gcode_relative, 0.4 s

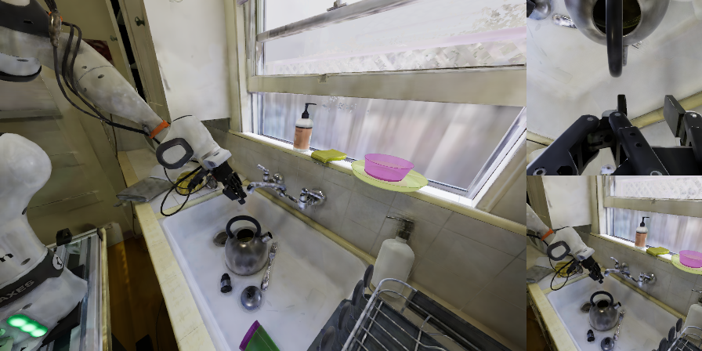R 528 -4 119, 37 -36 -85, 68 74 -2, 40. Camera 238 -462 500, 58 67 -46, 76 -65 1

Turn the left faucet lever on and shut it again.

G91 G1 X44.3 Y35.9 Z74.0 A15.7 B-2.1 C-18.3 S45.9
